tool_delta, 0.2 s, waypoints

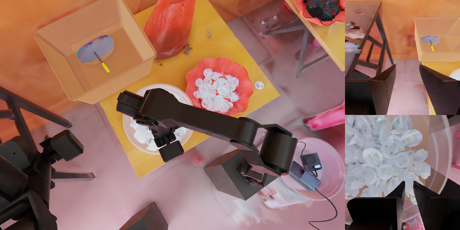R -40 697 117, -2 99 -11, 43 -9 -90, 12. L -313 520 67, -39 64 66, 86 -1 52, 40. Camera 796, -1 97 25, 100 1 0

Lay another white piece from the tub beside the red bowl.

R500501484500500500491 L500500500500500500501
